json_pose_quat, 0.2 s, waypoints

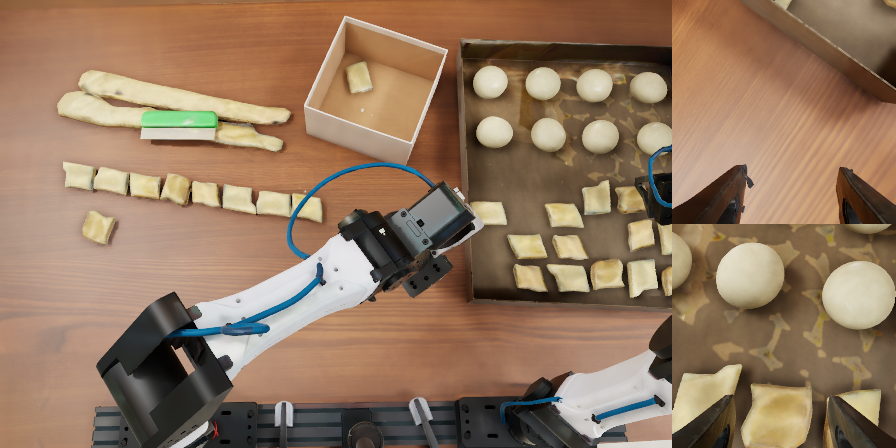R 352 -477 85, 63 9 -77, 13 -99 -1, 47. L 235 -96 118, 22 -34 -91, -84 -54 -1, 45. Camera 38 27 919, 29 0 -96, -2 -100 -1
{"right": {"position": [0.352, -0.477, 0.085], "rotation": [0.026, -0.940, -0.061, -0.335], "gripper": 0.047}, "left": {"position": [0.235, -0.096, 0.118], "rotation": [0.096, 0.858, -0.470, 0.183], "gripper": 0.045}}

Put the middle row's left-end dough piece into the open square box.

{"right": {"gripper": 0.049}, "left": {"position": [0.249, -0.055, 0.107], "rotation": [0.068, 0.904, -0.379, 0.187]}}
